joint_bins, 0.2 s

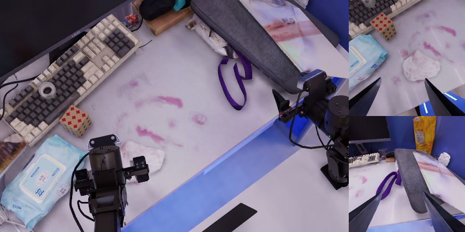R joints 2 5 2 -11 2 4, 244 -291 113, 96 3 -27, 2 -100 -5, 88. L joints -19 61 40 -31 -6 -3, 273 211 99, 55 -15 -82, -28 -96 -1, 86. Camera -77 236 1122, 36 -20 -91, -49 -87 0

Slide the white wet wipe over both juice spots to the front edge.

128 128 128 128 128 128 255 133 117 123 128 129 128 254
